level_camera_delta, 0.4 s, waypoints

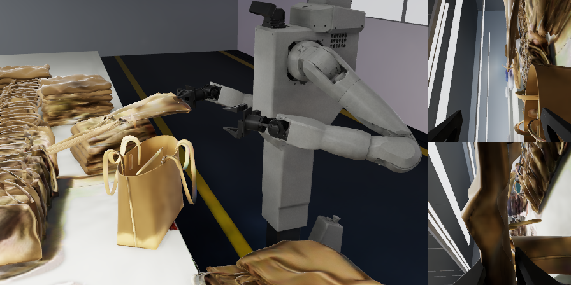R -175 563 2111, -75 4 -66, 3 100 2, 24. L 47 527 1708, -88 0 47, 0 100 0, 76. Camera 909, 0 34 94, 100 0 0

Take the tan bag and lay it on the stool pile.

R572476383495470503476 L500500500500500500501
